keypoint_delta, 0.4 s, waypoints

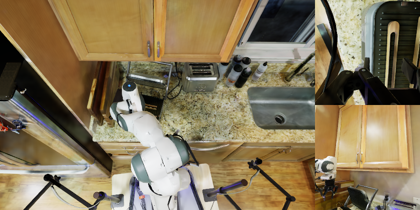R -167 1199 589, -7 100 7, 24 -5 97, 51. Camera 1438, 0 88 47, 100 0 0

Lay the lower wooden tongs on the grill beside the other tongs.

done
